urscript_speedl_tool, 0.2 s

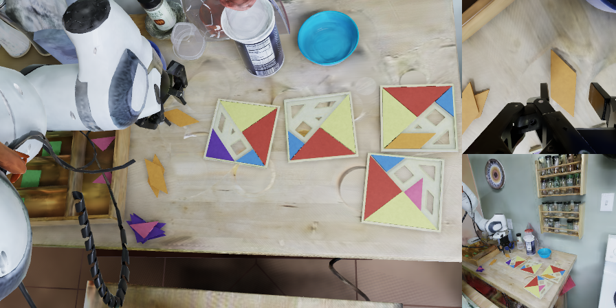R -313 823 364, 0 100 0, 58 0 81, 48. Camera 856, -22 93 30, 97 23 0

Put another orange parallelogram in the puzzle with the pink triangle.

speedl(in_tool([-0.001, -0.002, 0.001, 0.00, 0.00, 0.00]), a=5)
rq_move(116)
